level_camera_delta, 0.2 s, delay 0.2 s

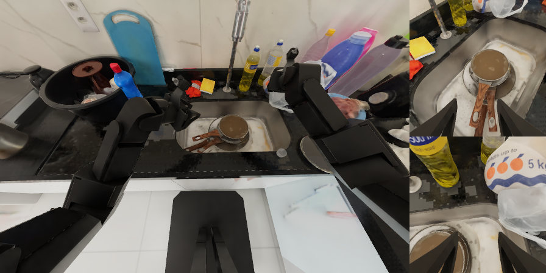R 305 335 444, 8 74 66, 99 1 -13, 44. L -42 302 274, 64 54 55, 61 7 -79, 45. Base. Camera 479, -1 87 50, 100 1 0

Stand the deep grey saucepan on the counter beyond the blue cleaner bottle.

R521465472519497498502 L539541507494517508501 B500500500
